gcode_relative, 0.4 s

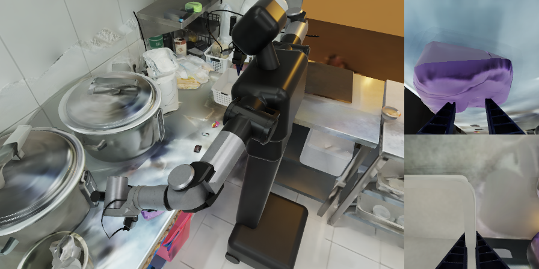R 271 -463 103, 0 11 -99, 0 -99 -11, 11. L 266 428 22, -3 -47 -88, 100 -7 1, 38. Camera -158 812 995, 32 -60 -73, -88 -47 0

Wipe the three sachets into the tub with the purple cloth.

T1 G91 G1 X-23.2 Y16.5 Z4.5 A0.1 B0.7 C0.2 S0.0
T2 G91 G1 X5.9 Y-10.6 Z4.6 A-0.6 B-3.0 C0.2 S0.0
